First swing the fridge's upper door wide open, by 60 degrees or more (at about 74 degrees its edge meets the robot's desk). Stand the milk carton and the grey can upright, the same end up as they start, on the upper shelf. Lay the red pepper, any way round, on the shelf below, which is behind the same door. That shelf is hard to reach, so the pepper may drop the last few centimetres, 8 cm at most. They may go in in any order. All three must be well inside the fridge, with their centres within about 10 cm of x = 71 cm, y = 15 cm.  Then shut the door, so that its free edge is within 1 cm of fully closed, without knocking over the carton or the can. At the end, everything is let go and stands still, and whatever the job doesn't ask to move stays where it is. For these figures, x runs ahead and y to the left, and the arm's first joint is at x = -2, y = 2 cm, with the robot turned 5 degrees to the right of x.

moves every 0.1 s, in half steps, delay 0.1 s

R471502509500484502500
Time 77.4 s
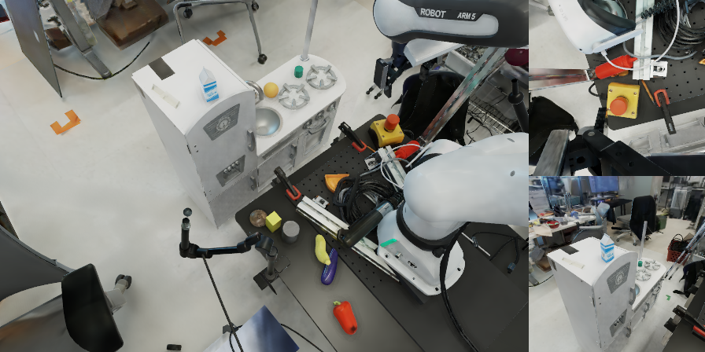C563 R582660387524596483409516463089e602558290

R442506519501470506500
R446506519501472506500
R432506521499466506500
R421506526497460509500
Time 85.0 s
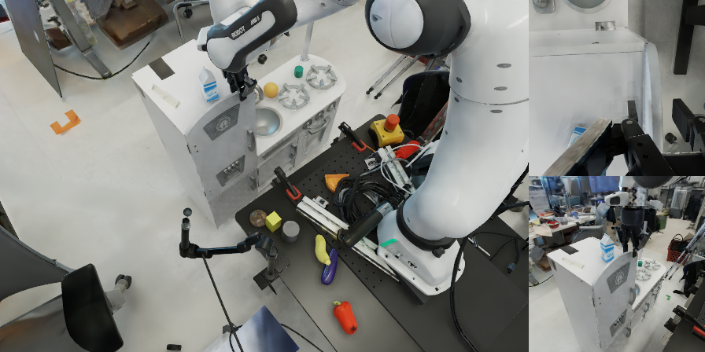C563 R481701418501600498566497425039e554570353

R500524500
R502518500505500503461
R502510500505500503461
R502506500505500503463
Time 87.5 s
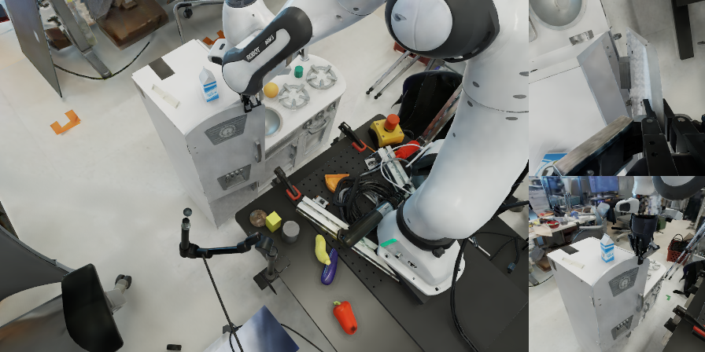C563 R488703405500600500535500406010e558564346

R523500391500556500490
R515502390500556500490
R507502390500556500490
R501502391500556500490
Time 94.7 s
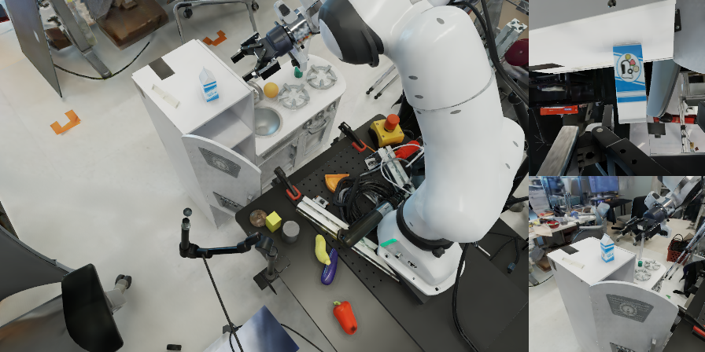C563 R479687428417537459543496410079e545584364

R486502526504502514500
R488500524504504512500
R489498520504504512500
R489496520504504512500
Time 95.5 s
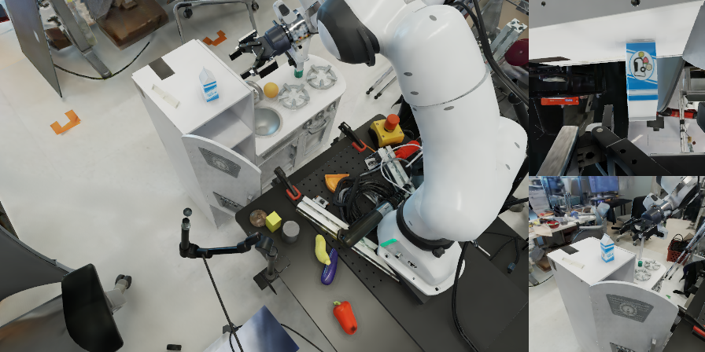C563 R477687431415533460543499409079e545587367

hold
hold
R498498498
hold
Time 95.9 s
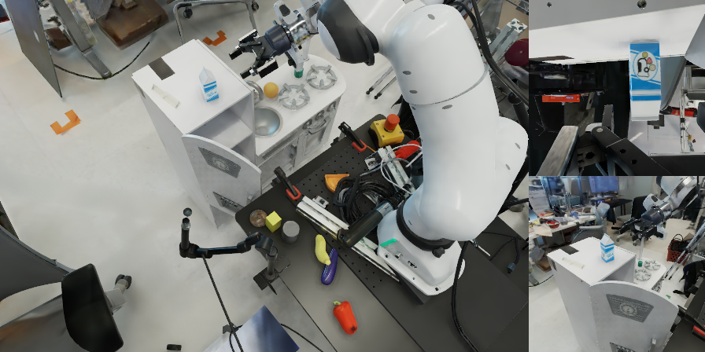C563 R477687431415533460543500410079e545588368

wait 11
R478516487
R456532477
R439544471
R446544478
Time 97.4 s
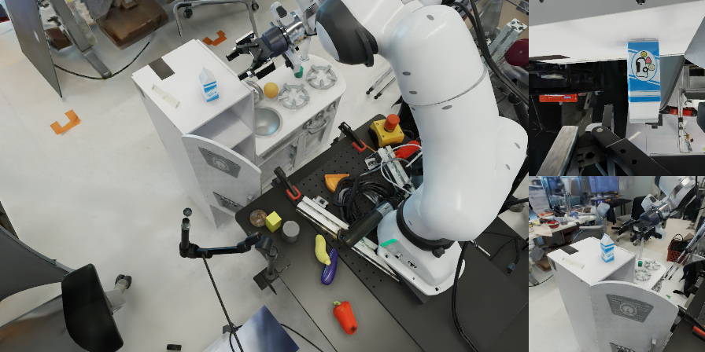C563 R473689428415532458544500410079e544588368

R449542484
R456536493
R461530498
R464526502
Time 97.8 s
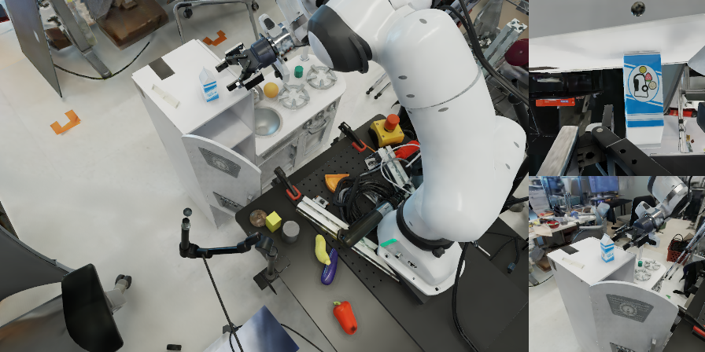C563 R466693424415532458544498410079e541590367

R472522504
R475520506
R477518508
R475518508
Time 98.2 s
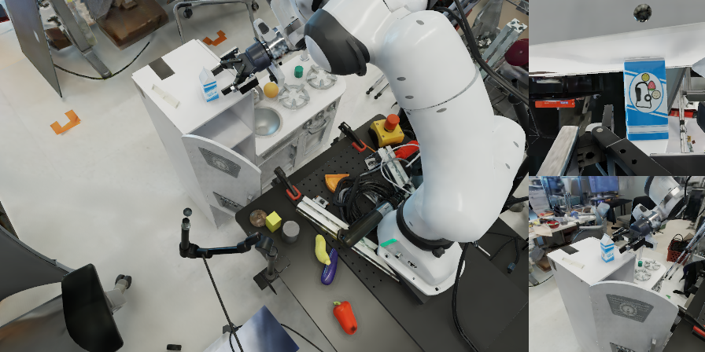C563 R463695422415532458544498410079e540591366

R475518506
R475520506
R477520506
R481516509504504499460
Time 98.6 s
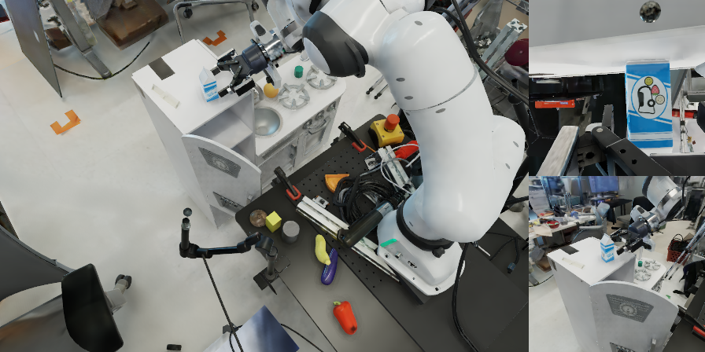C563 R460696421415532458544498410079e539592366

R487514510504504499460
R490512512504502499460
R492512513504502499460
R492512513504502499460
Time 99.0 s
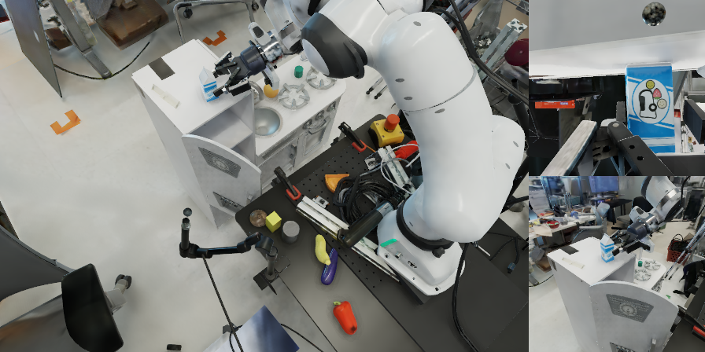C563 R459696421415532458544498410049e539592366

R494512511504502499460
R493510509504502499461
R497510509502502500464
R499510506502502500464
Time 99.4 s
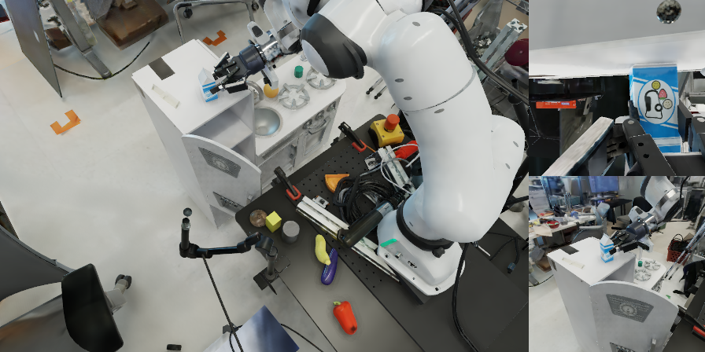C563 R458697422415532459543499410037e539592366

R501510504502502500464
R503510504
R504510501
R504510501
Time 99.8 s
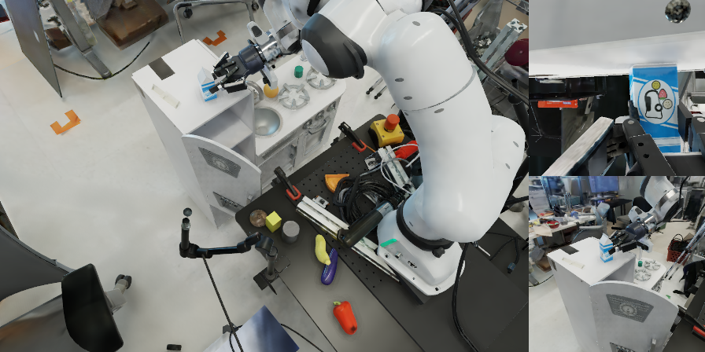C563 R458697423414532460542499409037e539592366

R504510501
R504510501
R504510501
R504510501
R504510501
R504510501
R504510501
R504510501
R504510501
R508486497502500498490
R509462493503500495490
R517456479503502491490
R521450466502502490490
R527448451500502488490
R530450445498502488490
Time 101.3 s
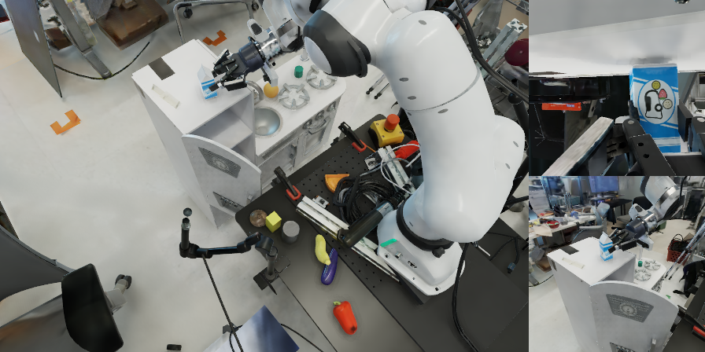C563 R458695423415536463540501409037e540589364

R530452447496502488490
R531456451496500490490
R531460455497500492490
R530462457497500492490
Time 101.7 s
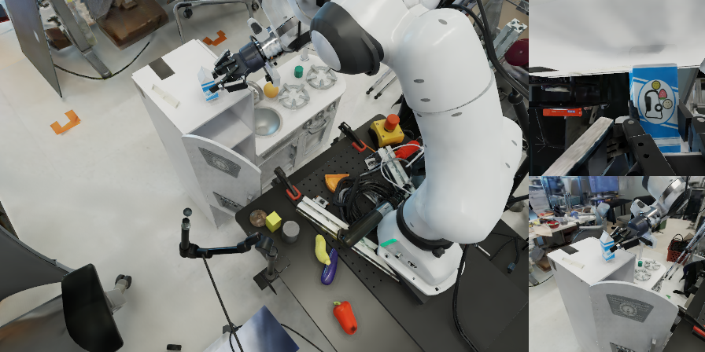C563 R460692419415540464539501408037e541583360

R530462459495500493490
R526464461495500493490
R523464466495498495490
R520468471495498497490
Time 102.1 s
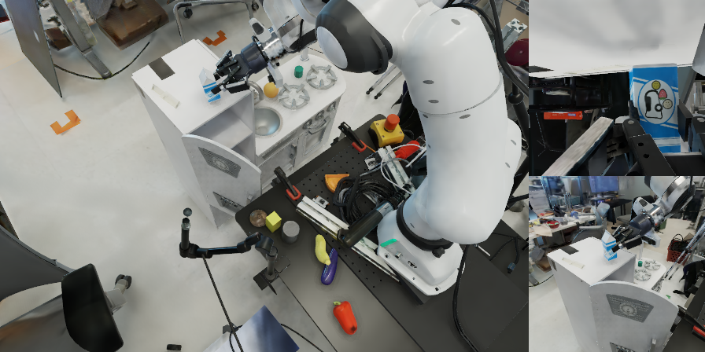C563 R461691417416542465538500408037e543581358

R518470473
R518472475
R518474475
R515474479
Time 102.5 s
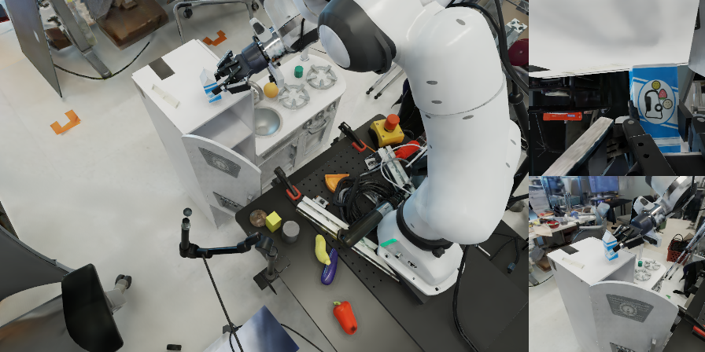C563 R462690416416542465538499408037e544579357

R510478484
R505486491
R501494496
hold
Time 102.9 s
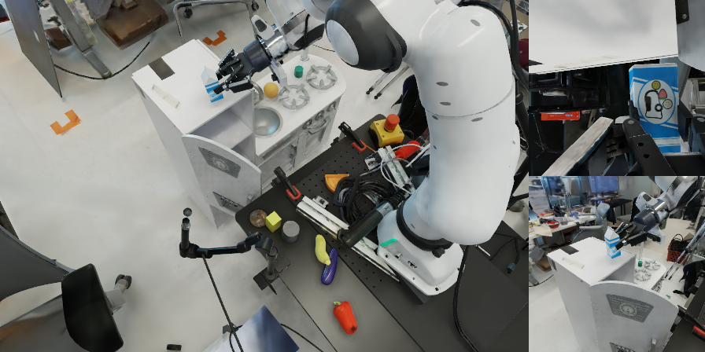C563 R464687414417542464539498408037e545577355

R498506502
R498506502
R496504503
R496504503
R510506476501504492490
R525510452503508483490
R539510427505512477490
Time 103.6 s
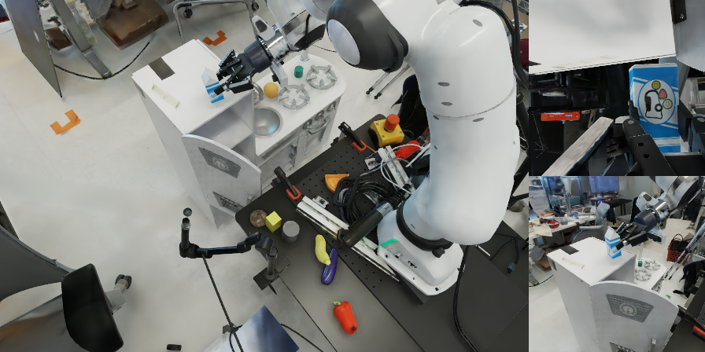C563 R465689412418544464538496408037e546575353

R542516417506518477490
R545520412505524481490
R546526416505528483490
R538544431504528489490
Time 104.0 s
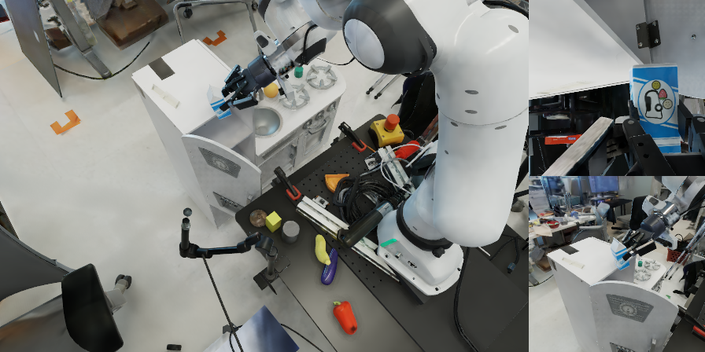C563 R470694400421554471530494405037e549569346

R531558442507526493490
R525570454508524497490
R520584471508520499490
R514592486508516499490
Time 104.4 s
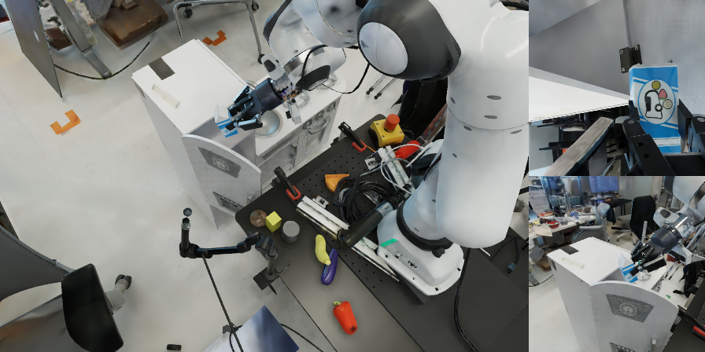C563 R474703391420556480520494402037e549568343

R510602496510514498490
R500606512507516503490
R489608522503520508490
R481606533502520510490e416592535
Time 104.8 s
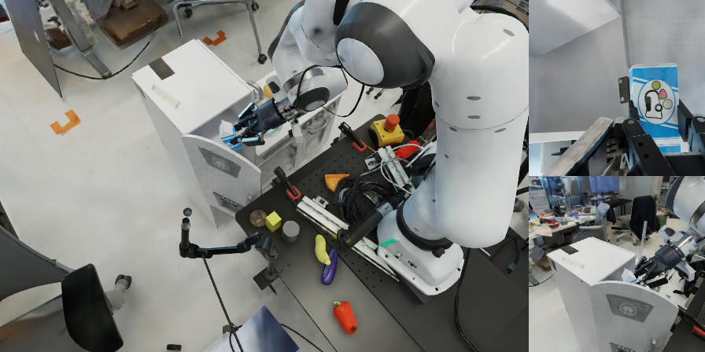C563 R475716389419557487513495401037e542574345

R473604549500524512490e414602536
R464604556498526514490
R460604557499526516490
R448598559500528516490
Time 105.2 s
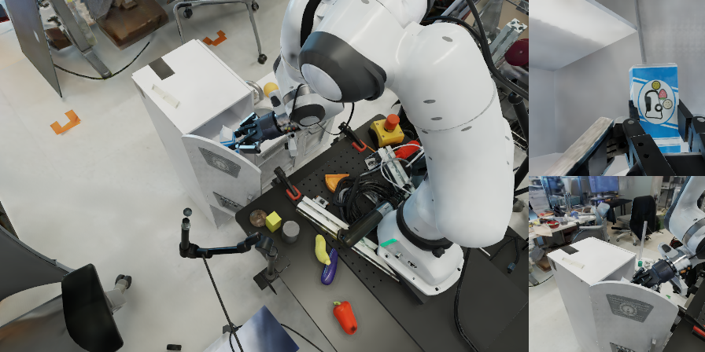C563 R472728394414551495501492400037e532586348

R441590564501528518490e434616518
R438582566503530518490e439614510
R427568566506528515490
R420560561506528513490
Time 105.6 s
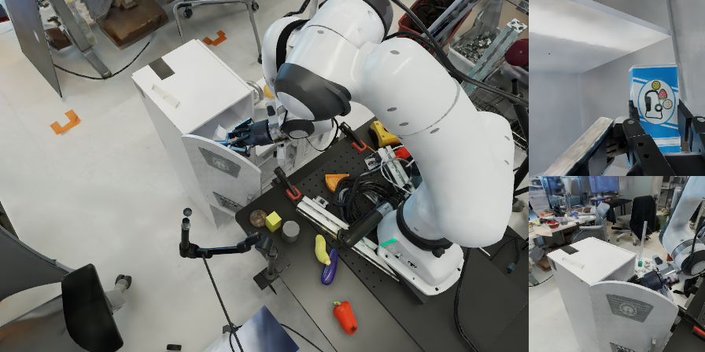C563 R464739402410543508488492401037e524599351

R419546553506526513490
R419538551508526511490e468568489
R427534550509524507490e471560484
R445530539508520501490
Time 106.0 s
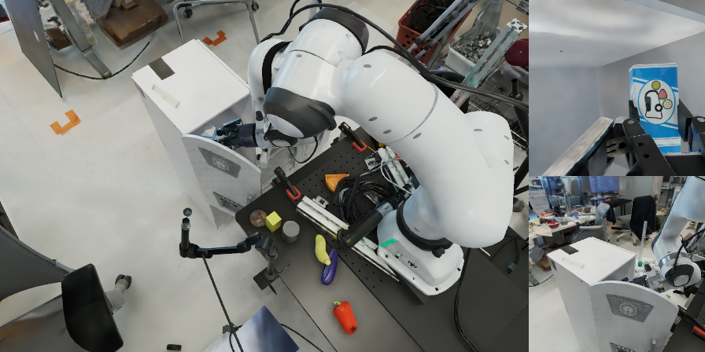C563 R452742409409536519478494403037e519608350

R452532532508518499490
R460532531508516499490
R468532529508516499490
R476536526508514497490
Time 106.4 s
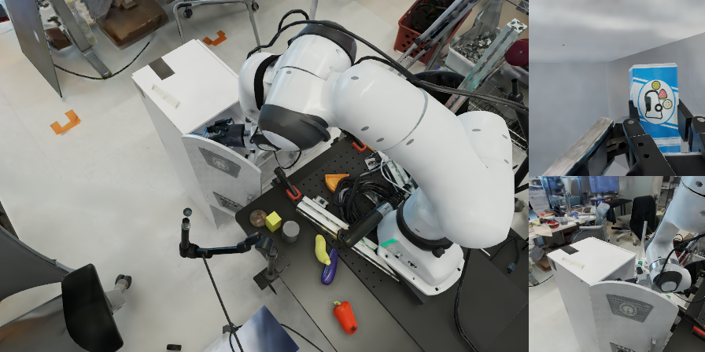C563 R445743412409533525472496404037e517613348

R481538523506512497490
R485536523506512497490
R490532524504512497490
R495532523504512497490
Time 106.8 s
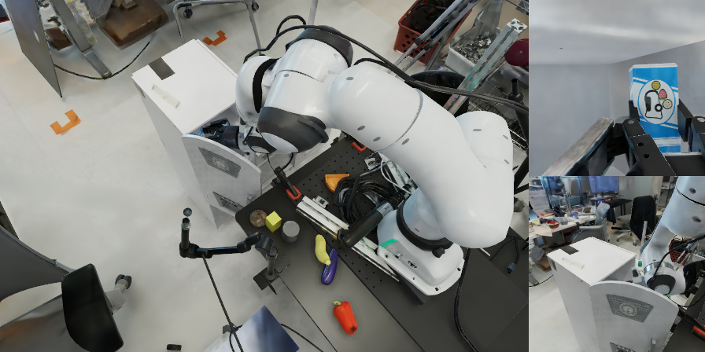C563 R442746413409533527471498404037e517615350

R497534521504512497490
R499536516504510497490
R500532514504510497490
R502528512503508495490
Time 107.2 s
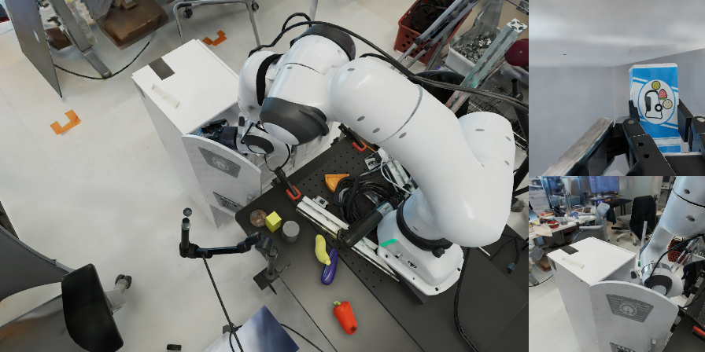C563 R441748414410532529469498405037e518617353

R504522510501508496490
R504520510501508496490
R503518508501508496490
R505518507501508496490
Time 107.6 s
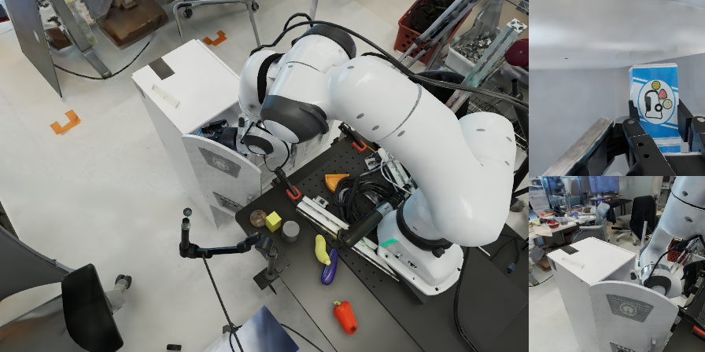C563 R441748415410532530468499405037e519618355

R503516508501506496490
R503512508
R503506506
hold
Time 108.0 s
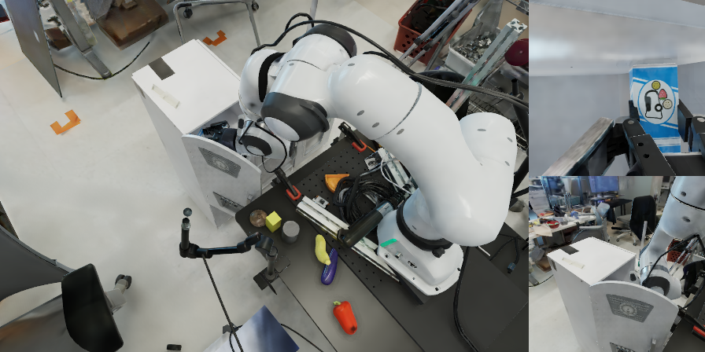C563 R441750416411533532465498406037e519618356

hold
hold
hold
R500498500504498499533
R500498500504498499533
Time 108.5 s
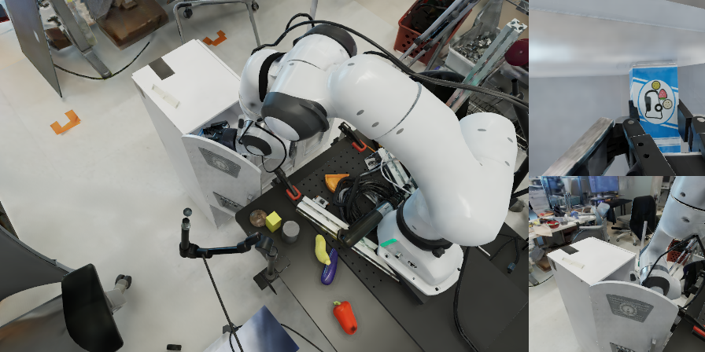C563 R441751416411533532465498406037e519618356

R500498500504498499533
R500498500504498499526
R500498500504498499517
R500498500504500499509
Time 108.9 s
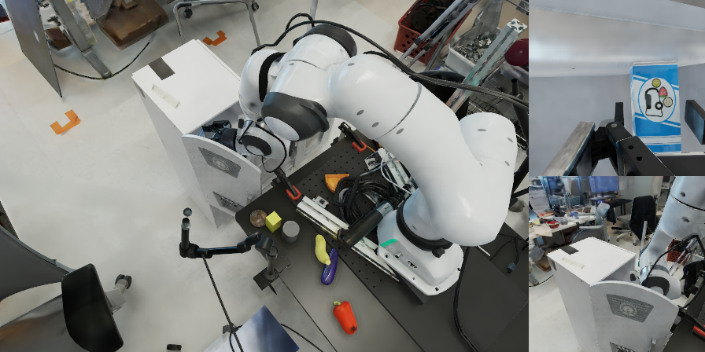C563 R441751416411533532465499406069e519618356

hold
hold
hold
hold
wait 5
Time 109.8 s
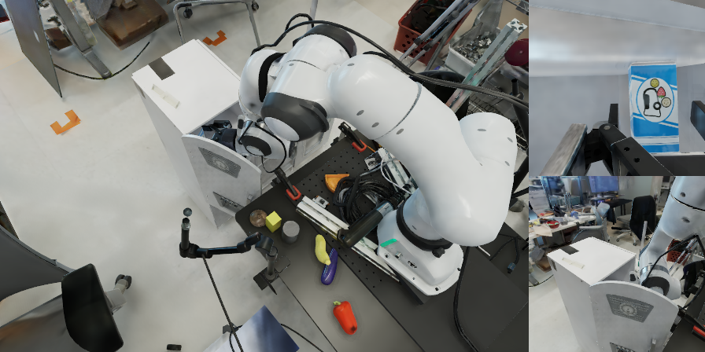C563 R441751415411533532466499406069e519618356

R503498504
R503498504
R503498504
R503498504
R503498504
R503498504
R503498504
R503498504
R503498504
R503498504
R503498504
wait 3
R523494492500496500500
R544490485498494498500
R566480471495486495500
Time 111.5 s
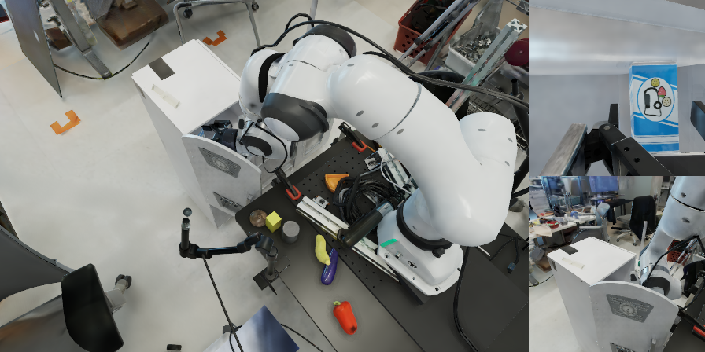C563 R443751416411533532466500406069e519617355

R578470455491480491500e504442475
R574462440488472490500e503434467
R575450411481458483500
R576440389470450476500
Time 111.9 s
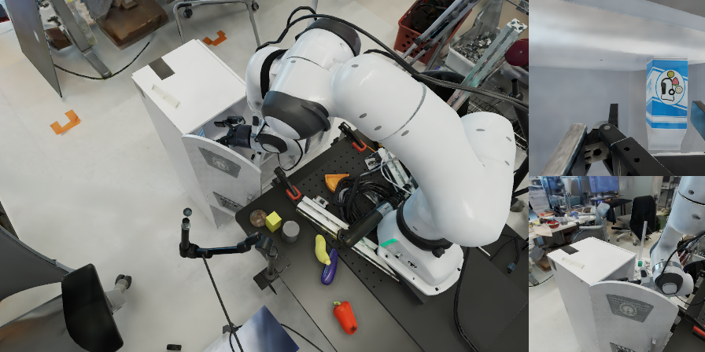C563 R455747416411536529471507404069e520611353

R579422382461450472500
R583404384457456468500e542364445
R582386388452468465500e556350433
R580378388449480461500
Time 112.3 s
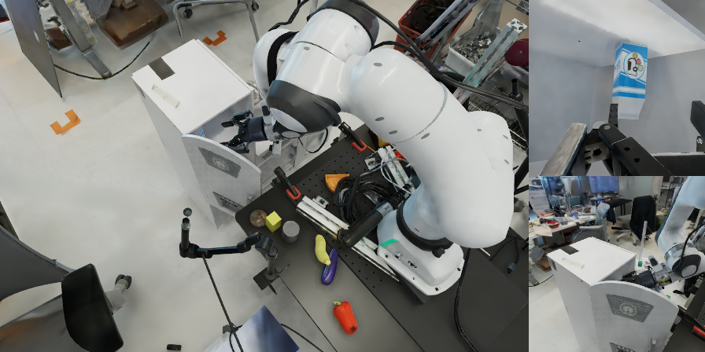C563 R466735407412547508496511401069e524597347

R558412404452490467500
R555404412455500469500
R561396422457506468500
R571384420458514466500
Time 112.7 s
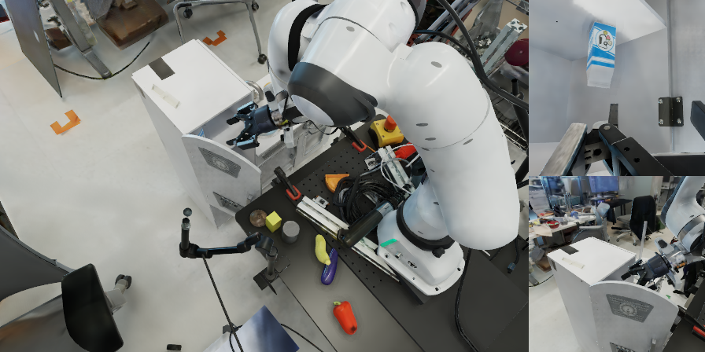C563 R472720398419558500503505400069e533579337

R572366418462520465500
R577368399464526465500
R561400413468522475500
R564406407470526476500
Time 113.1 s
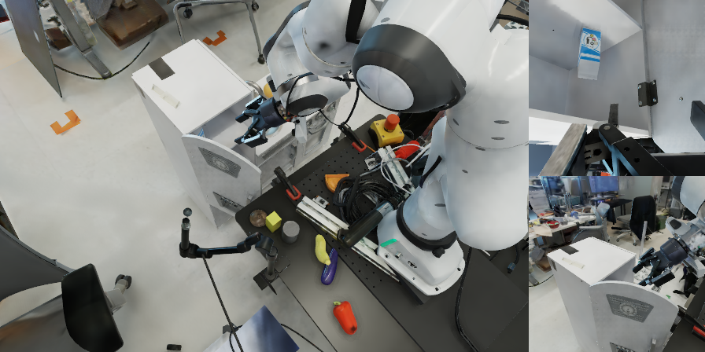C563 R481705387428569502498501400069e551564331

R566426417472526476500
R568434418474528474500
R560436420476528477500
R540444445479526485500
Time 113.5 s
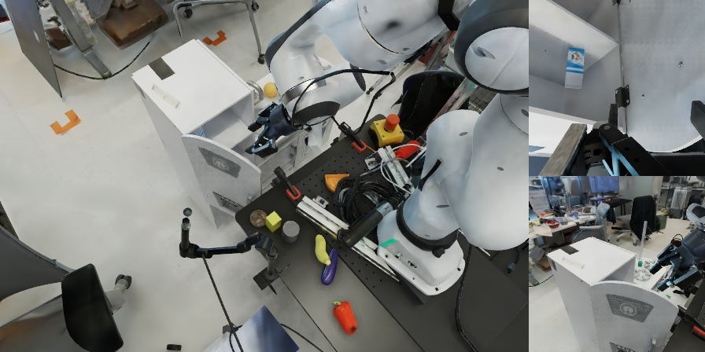C563 R491699374437578504491497400069e570556328

R535448450482528487500
R537452452484532486500
R542454445485534482500
R526456461488530488500
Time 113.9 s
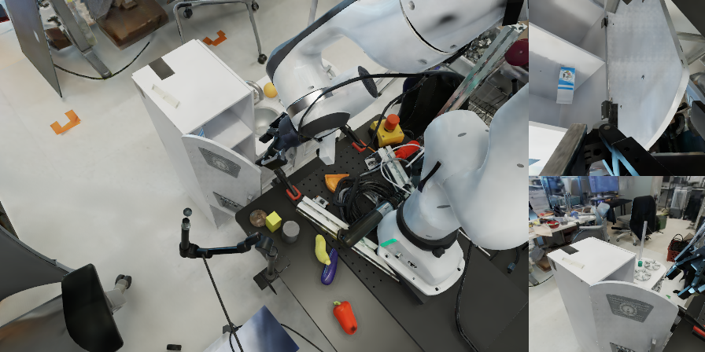C563 R498696363444583505486496401069e582553328

R524456460488532488500
R528458461490536489500
R533460452490538485500
R522462470491534491500
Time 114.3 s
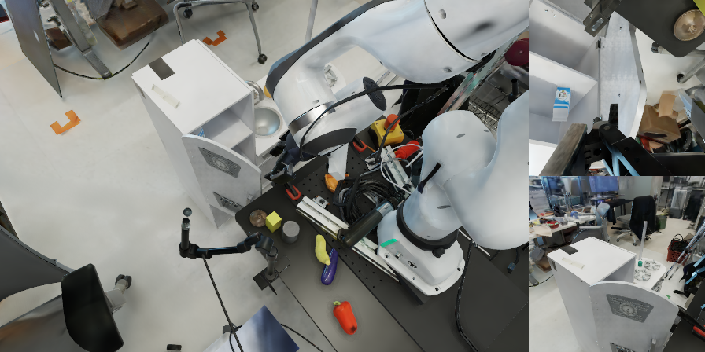C563 R504695351452588506480495402069e587553327

R520464475493536491500
R524466470493540493500
R530466459493544491500
R519468479495540495500
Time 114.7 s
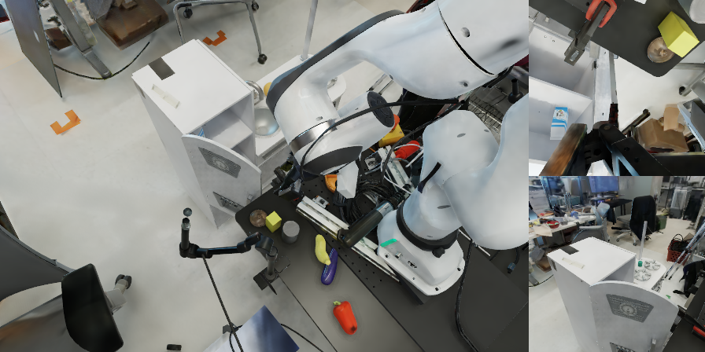C563 R511694341459591506473495404069e590553324

R517468479495542495500
R519470479495544495500
R525470466495548495500
R513470482498544498500
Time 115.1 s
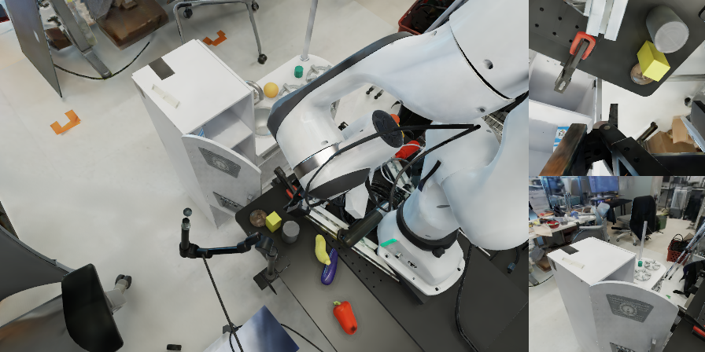C563 R517694331466594507466495406069e591552319

R513472478498546498500
R514472475498548498500
R519474465498552498500
R507474481498546500500
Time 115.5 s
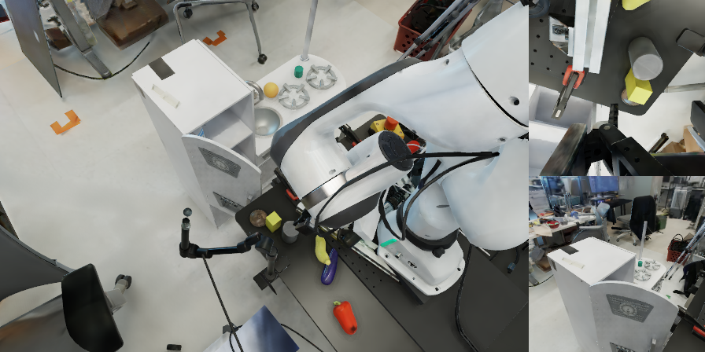C563 R523695321472596508457495410069e592552316

R506476475500548502500e504500487
R508480470498552502500
R513482453498554500500
R501482467500546502500
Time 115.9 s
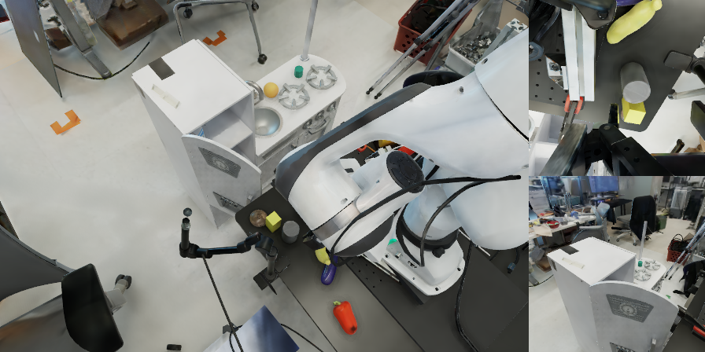C563 R529695312477597509446495416069e593553314

R502486461500548502500
R501488457500552502500
R505490443500556500500
R493486455500548502500
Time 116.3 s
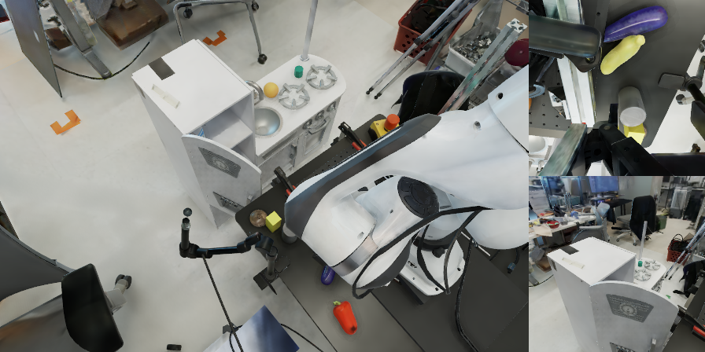C563 R536696304481598510437495423069e592553311

R492488449500548502500
R495490444500552502500e454504477
R502494433500558502500e449506474
R493492444501550504500
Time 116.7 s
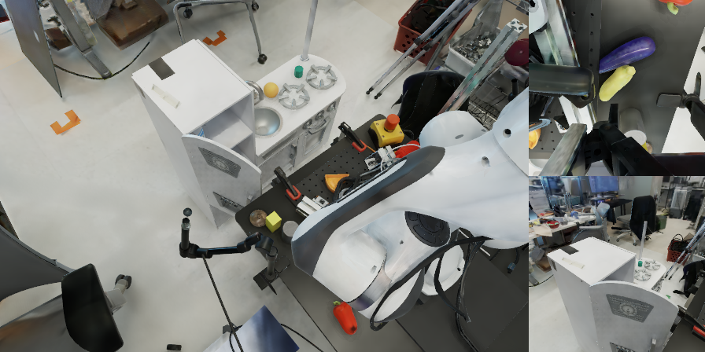C563 R541698295486598510428496431069e589553308

R493494440501552504500
R492496436501556506500
R495496430501558506500
R490494439501552506500
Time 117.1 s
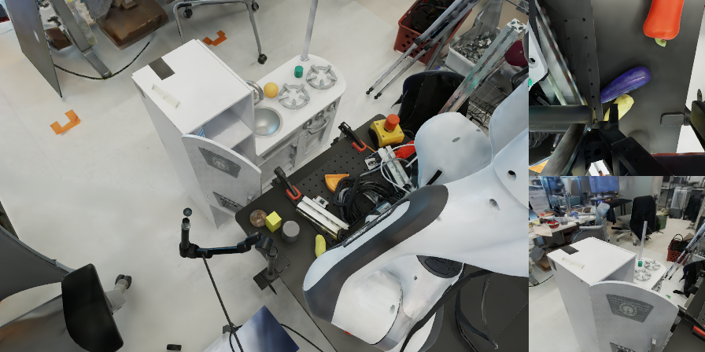C563 R546699286489599510419497441069e584554304

R487494443501550506500
R482494450501548508500
R480494452501548508500
R477492457502544510500
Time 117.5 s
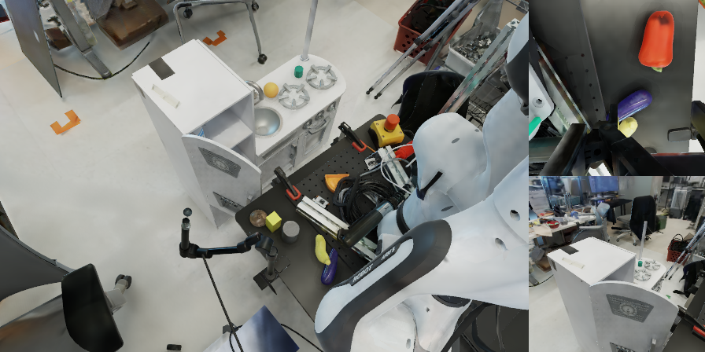C563 R550701279492599510414499449069e580555301

R474490462502542510500
R469488468504538512500
R465486471504536512500
R463486473504536512500
